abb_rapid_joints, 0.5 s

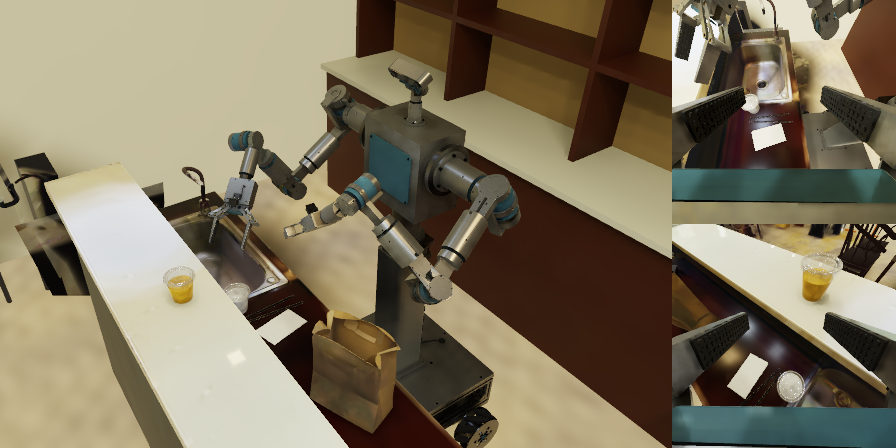R joints 149 -93 -90 -85 29 97 -23, 624 -79 311, 61 53 -60, 66 -75 0, 92. L joints -149 -76 133 -102 -83 86 23, 430 28 356, -5 -74 -67, -100 7 0, 92. Torso joints 28. Base. Camera 1171 1313 1393, -46 -68 -56, -83 56 0
T_ROB_R: MoveAbsJ [148.6,-93.5,-90.2,-85.2,28.6,96.9,-22.6], vmax, fine, tool0;
T_ROB_R: g_MoveTo 91.5;
T_ROB_L: MoveAbsJ [-149.3,-76.1,132.6,-101.6,-82.8,86.0,23.1], vmax, fine, tool0;
T_ROB_L: g_MoveTo 92.4;
Set_torso [28.0];
Set_base [0.0,0.0,0.0];

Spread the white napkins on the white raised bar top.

T_ROB_R: MoveAbsJ [132.4,-84.1,-97.1,-83.8,50.1,91.2,-45.9], vmax, fine, tool0;
T_ROB_R: g_MoveTo 93.0;
